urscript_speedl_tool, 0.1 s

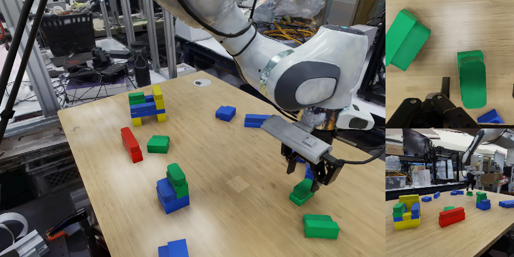R 243 448 433, -1 100 0, -50 0 87, 66. Camera 512, -3 56 83, 100 5 0

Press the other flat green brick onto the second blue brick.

speedl(in_tool([-0.009, -0.008, 0.039, 0.00, 0.00, -0.21]), a=5)
rq_move(63)
